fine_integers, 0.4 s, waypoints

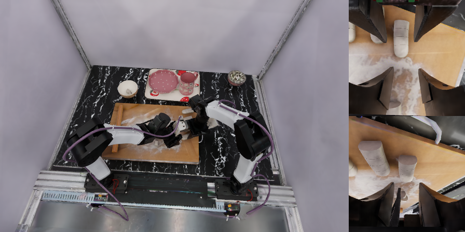R 251 -76 61, -6 13 -99, -94 -34 1, 44. L 221 -18 52, 22 -74 -63, -95 -32 4, 44. Camera -162 1 934, 51 0 -86, 4 -100 2
25104,-7588,6067,-25064,17619,1846,4384,22076,-1813,5190,19911,-14068,9142,4415

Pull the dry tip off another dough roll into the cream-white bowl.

25113,-7602,6062,-25068,17622,1831,4444,23301,-3122,6835,19637,-13758,10206,4440
